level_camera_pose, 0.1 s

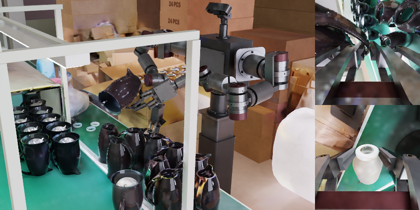R -25 863 1831, -16 98 8, -43 1 -90, 57. L -101 586 1585, -87 50 3, 50 87 -3, 11. Camera 936, 0 34 94, 100 0 0
R494716708484598508457501410057 L475647646413550503550587497011

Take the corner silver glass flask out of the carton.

R496720707484598508458501409080 L476647644413549502549587491000
